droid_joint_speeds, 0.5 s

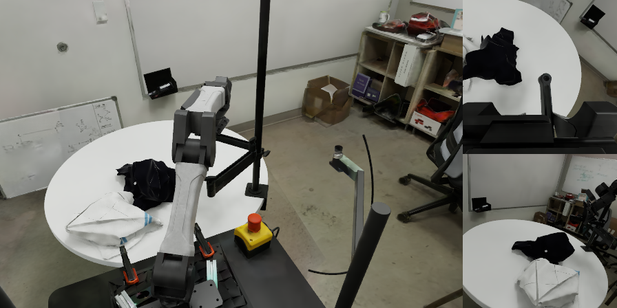R joints -33 144 139 -58 -24 -68, 501 -291 233, 57 12 -81, 56 -78 28, 56. Camera -391 38 847, 74 -33 -58, -41 -91 0

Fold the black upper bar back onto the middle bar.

[0.19, -0.21, -0.20, -0.70, 0.71, -0.78, 0.26]
